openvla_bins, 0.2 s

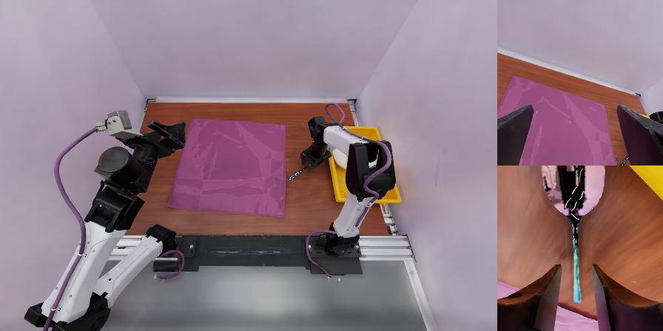R 266 -2 946, 14 39 91, 57 72 -39, 33. L -225 -103 592, 8 -88 47, 87 -16 -46, 87. Camera 853, 0 -48 -88

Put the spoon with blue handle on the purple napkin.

128 131 131 128 128 128 92 128 128 128 128 128 128 253
